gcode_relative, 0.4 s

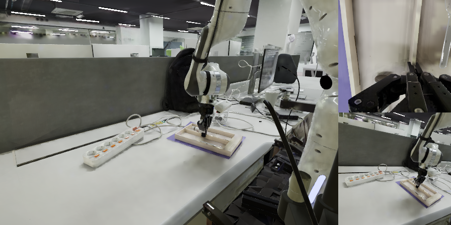R 473 -167 28, 0 1 -100, -20 98 1, 5. Camera -6 516 407, 70 -65 -31, -68 -73 0

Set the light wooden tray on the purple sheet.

G91 G1 X0.1 Y0.1 Z0.1 A-0.2 B-0.2 C0.1 S32.0
